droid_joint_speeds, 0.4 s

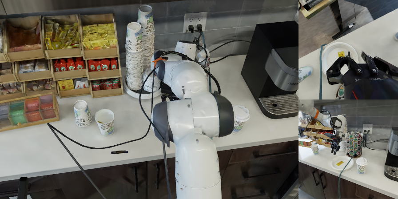R joints -5 33 -14 -90 13 102 11, 580 -134 106, -32 20 -93, 56 83 -2, 50. Camera -189 200 1138, 64 -18 -74, -27 -96 0

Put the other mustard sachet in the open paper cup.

[-0.08, 0.08, -0.01, 0.01, -0.05, 0.08, -0.24, 0.44]
